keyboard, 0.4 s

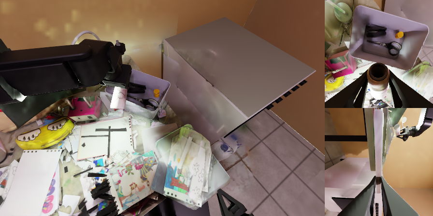R 206 547 -26, -51 4 86, -3 -100 4, 12. L -147 375 314, 3 97 22, 98 1 -17, 43. Base. Camera 565, 0 86 50, 100 -1 0

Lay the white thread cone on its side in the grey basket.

R> x12 L> d49 f17 w53 k7 e7 j2 x6
